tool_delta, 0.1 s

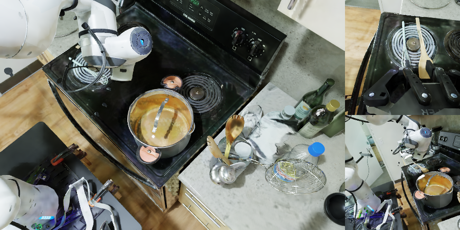R -245 767 612, -50 76 42, 63 -2 78, 37. Camera 936, 0 89 45, 100 -1 0

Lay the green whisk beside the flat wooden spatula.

R502489490500498503499
